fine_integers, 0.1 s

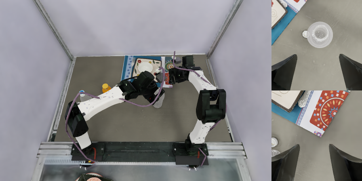R 431 -247 100, 50 31 -81, 37 -92 -13, 60. L 275 -90 205, 41 -60 -69, -82 -57 0, 86. Camera -141 -25 964, 50 4 -87, 1 -100 -4
43101,-24697,9962,-27457,-4691,-8382,5963,27522,-9001,20477,22950,-11978,9879,8626

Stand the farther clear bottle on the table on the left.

43570,-24516,9940,-27269,-4748,-8654,6090,28985,-11455,17832,22896,-11967,9990,8612
